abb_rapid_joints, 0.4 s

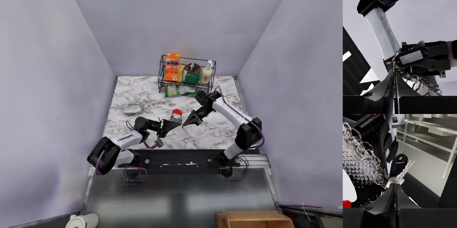R joints 30 92 80 -82 -69 77, 146 -22 289, -50 79 -34, -81 -57 -12, 2. L joints -36 69 21 71 73 95, 140 20 290, -34 -94 11, 40 -25 -88, 1. Camera -162 59 956, 49 -1 -87, -1 -100 1
T_ROB_R: MoveAbsJ [30.4,92.0,80.0,-82.4,-69.0,77.5], vmax, fine, tool0;
T_ROB_R: g_MoveTo 2.0;
T_ROB_L: MoveAbsJ [-36.0,68.7,21.5,71.0,72.6,95.3], vmax, fine, tool0;
T_ROB_L: g_MoveTo 1.4;

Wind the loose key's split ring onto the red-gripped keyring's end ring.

T_ROB_R: MoveAbsJ [32.8,90.0,82.4,-77.8,-76.3,82.5], vmax, fine, tool0;
T_ROB_R: g_MoveTo 0.0;
T_ROB_L: MoveAbsJ [-36.2,67.4,24.9,76.8,70.9,92.7], vmax, fine, tool0;
T_ROB_L: g_MoveTo 0.0;
